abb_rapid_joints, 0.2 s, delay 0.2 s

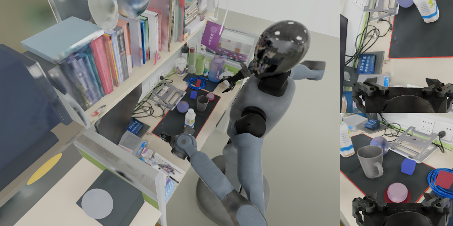R joints -124 39 71 108 37 -1 -48, 303 -374 96, 58 56 -59, 70 -71 1, 99. L joints 120 -27 -84 -136 -4 19 52, 350 288 190, 54 -31 -78, -84 -13 -53, 103. Camera 7 793 1158, 35 -54 -76, -84 -54 0
T_ROB_R: MoveAbsJ [-124.2,38.7,71.3,108.4,36.8,-1.1,-47.8], vmax, fine, tool0;
T_ROB_R: g_MoveTo 98.8;
T_ROB_L: MoveAbsJ [120.1,-27.4,-84.5,-136.2,-3.9,19.0,51.9], vmax, fine, tool0;
T_ROB_L: g_MoveTo 103.2;

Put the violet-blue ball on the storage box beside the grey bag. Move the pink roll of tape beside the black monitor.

T_ROB_R: MoveAbsJ [-124.7,37.2,71.0,108.4,35.4,-3.1,-47.1], vmax, fine, tool0;
T_ROB_R: g_MoveTo 98.0;
T_ROB_L: MoveAbsJ [119.6,-18.3,-87.7,-133.6,0.3,11.0,57.4], vmax, fine, tool0;
